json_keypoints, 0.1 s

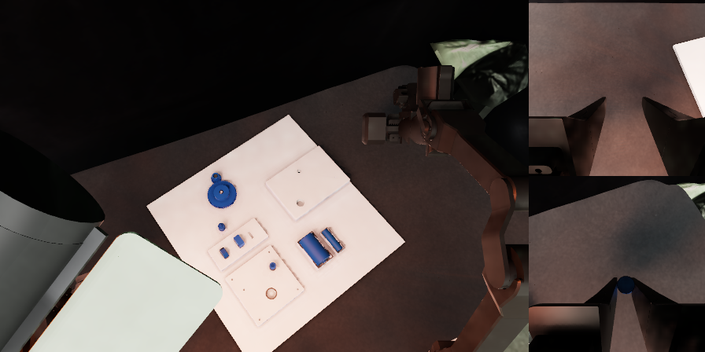R 457 -427 62, 48 -19 -85, -36 -93 0, 13. L 358 260 110, 52 0 -85, 0 -100 1, 42. Camera 151 -6 778, 39 -14 -91, -36 -93 -1
{"right": {"points": [398.7, -404.8, 164.7, 462.8, -412.1, 62.1, 450.8, -442.8, 62.1]}, "left": {"points": [295.3, 260.7, 212.1, 358.0, 229.6, 109.8, 357.7, 291.4, 109.5]}}

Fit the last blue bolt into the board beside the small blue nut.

{"right": {"points": [399.0, -405.4, 174.3, 461.9, -415.9, 71.8, 452.4, -440.3, 71.8]}, "left": {"points": [295.3, 260.9, 212.1, 358.0, 229.5, 109.8, 357.7, 292.0, 109.5]}}
